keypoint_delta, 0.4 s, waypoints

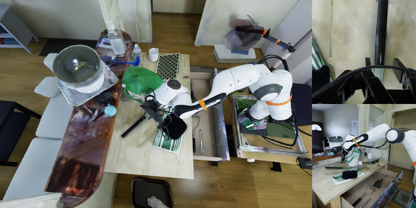R -58 893 365, -42 90 -11, -71 -25 66, 40. Camera 1014, 0 89 45, 100 0 0

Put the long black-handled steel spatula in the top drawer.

R486511503508505508509506509
